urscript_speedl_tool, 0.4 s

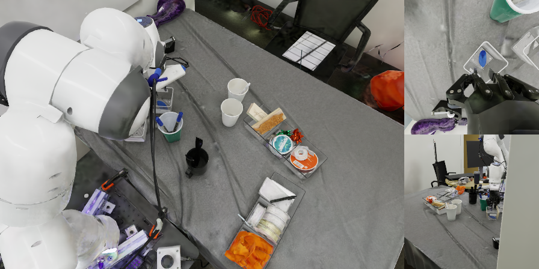R -178 799 615, 1 100 4, -82 3 -57, 36. Camera 894, 0 89 45, 100 0 0

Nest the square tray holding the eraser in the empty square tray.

speedl(in_tool([-0.026, 0.036, -0.055, 0.13, 0.06, 0.72]), a=5)
rq_move(145)
